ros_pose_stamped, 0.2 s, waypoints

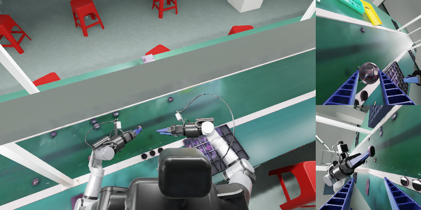R 428 36 241, 17 95 -26, 23 -30 -93, 61. L 466 171 201, 72 -58 -37, -18 -68 71, 41. Camera -83 49 1292, 56 0 -83, -1 -100 0
right_pose: {position: {x: 0.4279, y: 0.0363, z: 0.2408}, orientation: {x: -0.793, y: -0.039, z: -0.138, w: 0.592}}
right_gripper: {position: 0.0608}
left_pose: {position: {x: 0.4655, y: 0.1709, z: 0.2011}, orientation: {x: 0.825, y: 0.080, z: 0.400, w: 0.392}}
left_gripper: {position: 0.0413}

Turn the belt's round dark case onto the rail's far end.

right_pose: {position: {x: 0.4382, y: 0.0433, z: 0.2595}, orientation: {x: -0.773, y: 0.038, z: -0.111, w: 0.624}}
right_gripper: {position: 0.0616}
left_pose: {position: {x: 0.4713, y: 0.1626, z: 0.2278}, orientation: {x: 0.779, y: 0.060, z: 0.435, w: 0.449}}
left_gripper: {position: 0.0298}
